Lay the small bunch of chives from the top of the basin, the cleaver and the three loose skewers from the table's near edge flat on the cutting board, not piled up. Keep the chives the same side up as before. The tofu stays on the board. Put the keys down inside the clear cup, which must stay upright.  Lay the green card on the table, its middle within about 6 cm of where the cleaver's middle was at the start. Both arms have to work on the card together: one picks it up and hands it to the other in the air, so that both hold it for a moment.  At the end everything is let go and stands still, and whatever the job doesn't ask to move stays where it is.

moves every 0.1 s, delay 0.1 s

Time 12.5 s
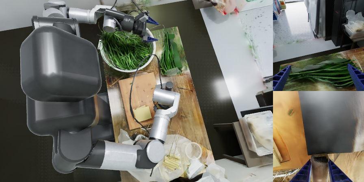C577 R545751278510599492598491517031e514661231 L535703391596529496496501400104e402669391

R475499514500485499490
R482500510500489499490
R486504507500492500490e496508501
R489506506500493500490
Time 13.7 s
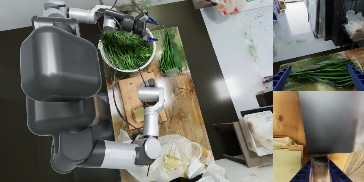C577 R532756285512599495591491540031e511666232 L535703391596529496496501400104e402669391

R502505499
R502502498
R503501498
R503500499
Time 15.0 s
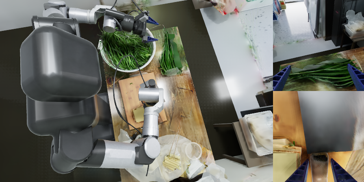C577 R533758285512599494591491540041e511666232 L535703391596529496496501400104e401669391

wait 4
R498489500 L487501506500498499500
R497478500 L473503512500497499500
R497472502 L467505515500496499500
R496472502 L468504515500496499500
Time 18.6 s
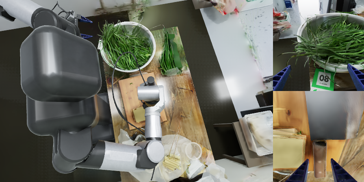C577 R531747285512599494591491540041e514661230 L430719406594533508509500400104e370633377

L482530500501505506500
L487534500501505507500
L494535500500506508500
L497536500500506508500
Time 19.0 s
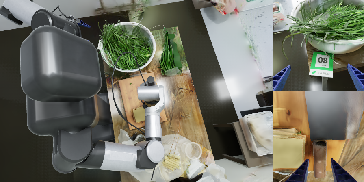C577 R531747285512599494591491540041e514661230 L422733406590543501500501400104e373642379

L499533501501506507500
L499528501500505506500
L499523500500504505500
L499513500500502503500
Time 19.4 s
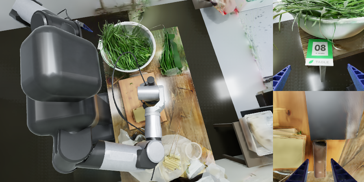C577 R531747285512599494591491540041e514661230 L422746406586551493492501400104e377650382

L500511500500501502500
L499512500500502503500
L500512500500502503500
L499509500
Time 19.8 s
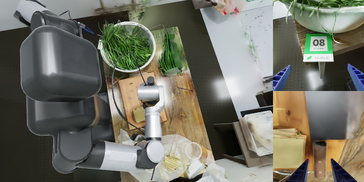C577 R531747285512599494591491540041e514661230 L422751406584554491489500401104e379653383

L499508501500501502500
L499508500
L500508500500502502500
L500508499
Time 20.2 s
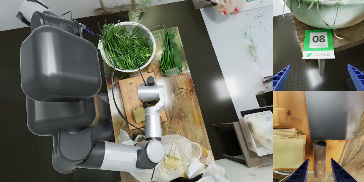C577 R531747285512599494591491540041e514661230 L422754406582556490488500401104e381656383

L500505500
L500502500
hold
hold
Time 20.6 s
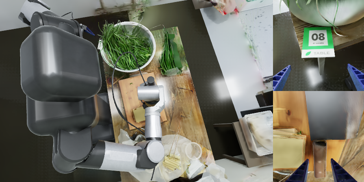C577 R531747285512599494591491540041e514661230 L422756406581557489487500401104e382657383

hold
L508508499
L514515498
L514513498
L511510499500499501500
L510508499
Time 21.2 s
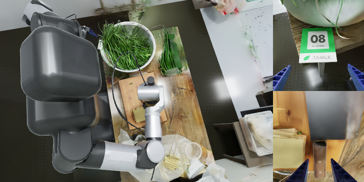C577 R531747285512599494591491540041e514661230 L426760405581557489487500401104e384660383

L511506498
L508504499
L507503499
L507503499
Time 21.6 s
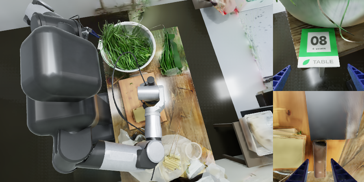C577 R531747285512599494591491540041e514661230 L429762405581558490487500401104e384661384

L508503498
L508503498
L507502499
L504501500
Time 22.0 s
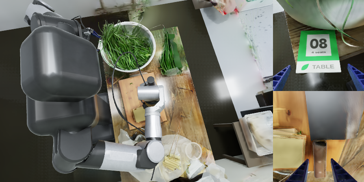C577 R531747285512599494591491540041e514661230 L432764405581558490487500401104e385662384

hold
hold
hold
L500500500500500500492
L500500500500500500492
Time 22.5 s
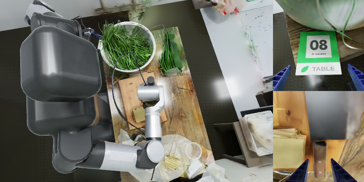C577 R531747285512599494591491540041e514661230 L433764405581557489487500401102e385662384

L500500500500500500484
L500500500500500500484
L500500500500500500484
L500500500500500500484
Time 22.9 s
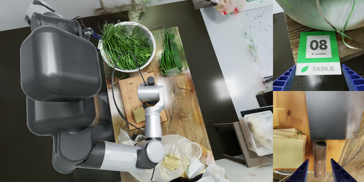C577 R531747285512599494591491540041e514661230 L433764405581557489487500401082e385662384

L500500500500500500484
L500500500500500500492
L500500500500500500492
L500500500500500500492
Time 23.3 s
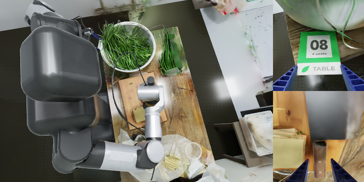C577 R531747285512599494591491540041e514661230 L433764405581557489487500401079e385662384

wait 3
L486497498
L473494495500499499490
L464492492500495498490
L466490491500492497490
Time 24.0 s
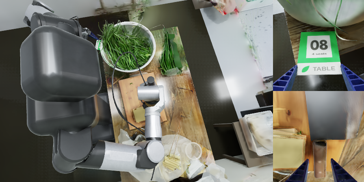C577 R531747285512599494591491540041e514661230 L427762403582556490489500401079e383662382

L469485491500491497490
L472480491500492496490
L482472491500495495490
L489468494500497496490
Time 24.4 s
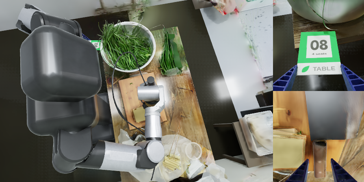C577 R531747285512599494591491540041e514661230 L415755399586552500500500400079e377659375

L497464497500499496490
L500463497500500497490
L501463497500501497490
L501463497500501497490
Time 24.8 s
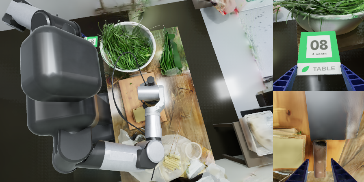C577 R531747285512599494591491540041e514661230 L413741397588548501501500400079e371646374

L505463496500502496490
L508464495500504496490
L516468493499507496490
L521472492499509496490
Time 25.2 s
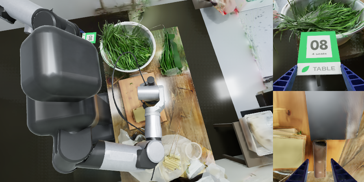C577 R531747285512599494591491540041e514661230 L415727395590544497497499400079e370635376

L528480490499512496490
L531487488498514496490
L535493489498515496490e511501515
L535497489498515496490e511506515
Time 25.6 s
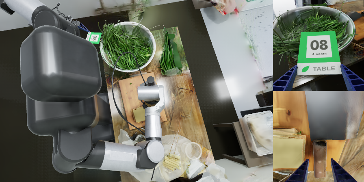C577 R531747285512599494591491540041e514661230 L425720392590539482482498402079e373629382

L536498491499514496490
L535499490499515497490
L535498489498515497490
L535499489498515497490
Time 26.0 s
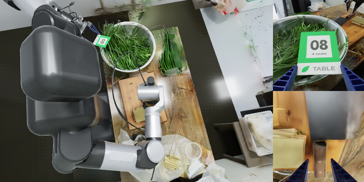C577 R531747285512599494591491540041e514661230 L441719387585534460458497409079e380632390

L534499488499515496490
L534499489499515496490
L534499490498515497490
L534499490498515497490
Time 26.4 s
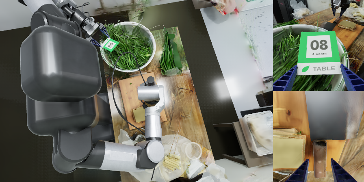C577 R531747285512599494591491540041e514661230 L455719382575529441439496421079e390637398

L534499490499514496490
L534499490499514496490
L534499489498515497490
L534499489499514497490
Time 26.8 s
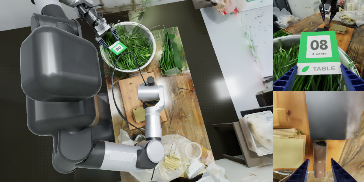C577 R531747285512599494591491540041e514661230 L468719378562525426424497435079e401644403

L533499486500513497490
L531499482501513498490
L529500479502512498490
L527500477502510499490
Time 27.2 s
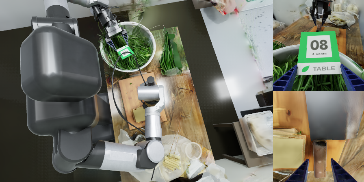C577 R531747285512599494591491540041e514661230 L481719371547524415413500451079e412651406

L524501474503509500490
L523501472503509499490
L521501470504509500490
L520501469505508500490e519498503
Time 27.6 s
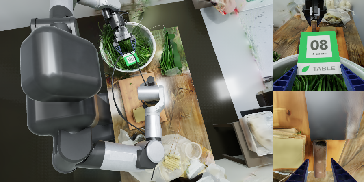C577 R531747285512599494591491540041e514661229 L491721361536529411407501463079e421653406

R497493500507503502540 L519500468505508500490
R494486501514506504540 L517501468505507501490
R493482501517507504540 L518500468505507500490
R491482503517507504529 L518501468505508501490
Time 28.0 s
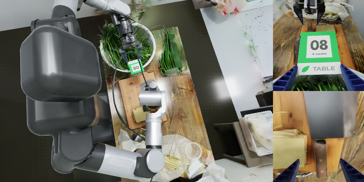C577 R530743285509599506594489533081e513660221 L499722349526537411404502473079e429653407

R491482501517507505516 L519500468505507501490
R491482501517507505506 L519500468505507500490
R493482501517507505500 L518501468504508500490
R492482502517507505500 L518501469504508500490
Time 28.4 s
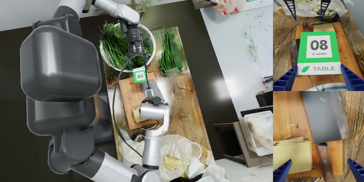C577 R527736285504595530597490520103e509657205 L507723336516544412401502483079e440655406

R493482500516507504500 L519502470505507500490
R492482500517506504500 L520502470506507501490
R493483500516506504500 L518501472505506501490
R494487499512505504500 L515501477504505500490
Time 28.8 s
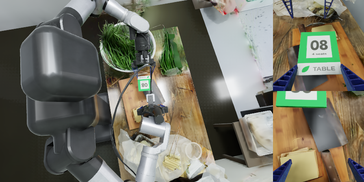C577 R524728286502585552599493508103e501655192 L515724324506551414400501493079e453658401

R495489501510504503500 L511502482503504500490
R498494500506503501500 L507501490502503500490
R497495500504502501500 L505501493502502500490
R497494501505502502500 L505501492502502501490
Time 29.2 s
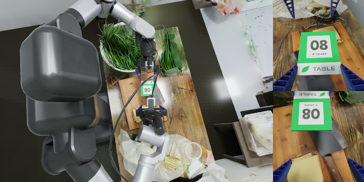C577 R523724286502578562600496502103e496653185 L519724318502554416400501498079e461658397

R498494500505502501500 L505500490
R498496499504501501500 L505501493501502500490
R497496500504501501500 L504502494
R499496500504502501500 L504500494501502501490
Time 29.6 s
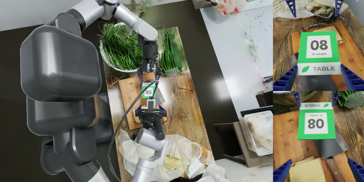C577 R522722286502575567600498500103e493652183 L521725315500556417400501501079e464659395

R498496500503501501500 L503501494
R498497500503501501500 L504501494502501500490
R499498501 L502501496
L501499498
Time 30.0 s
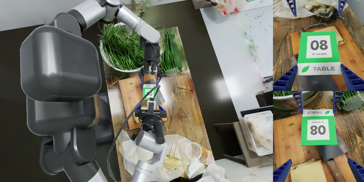C577 R522721286502571570600499497103e491652182 L522725312498557418400500503079e467659393

hold
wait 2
R500504510
R501508518
R501508514500499500500
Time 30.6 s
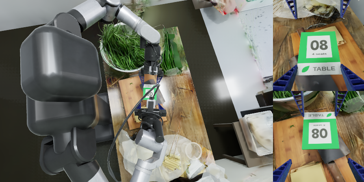C577 R521721288502571571600499498103e492653182 L522725312498558418400500503079e468659393

R504508509
R504508509
R503507510
R503507507
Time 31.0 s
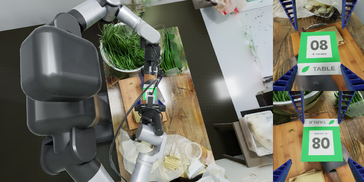C577 R521723295501570571600499499103e494658187 L522725312498558418400500503079e468659393

R503506505
R503505504
R503504504
R503504504
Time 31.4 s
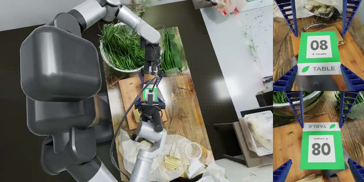C577 R521724298501570571600499499103e495660190 L522725312498558418400500503079e468659393

R503505504
R503504501
R503503499
R503503498
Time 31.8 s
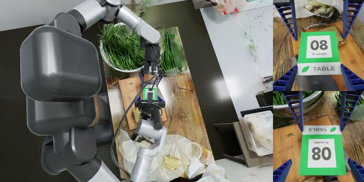C577 R521725300501570571600499499103e496661191 L522725312498558418400500503079e468659393

R503503498
R503503497
R503503497
R502502498
hold
